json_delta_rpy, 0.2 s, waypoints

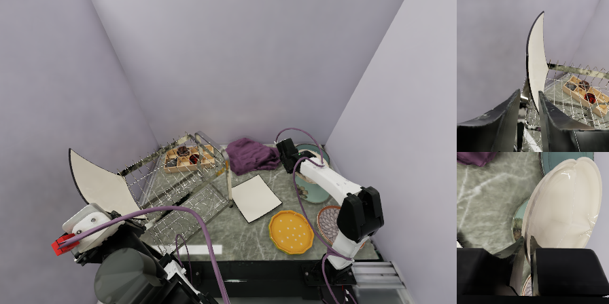R 423 -238 180, 62 -32 -71, 15 -85 51, 9. L 42 348 508, 63 78 7, 77 -63 11, 28. Camera -101 72 880, 67 2 -74, 0 -100 -3

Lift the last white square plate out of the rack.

{"right": {"position": {"x": -13.1, "y": -43.6, "z": -59.2}, "rotation": {"roll": -8.0, "pitch": 3.8, "yaw": -7.6}, "grip": 0.00}, "left": {"rotation": {"roll": -0.4, "pitch": -0.3, "yaw": 0.4}, "grip": 0.31}}
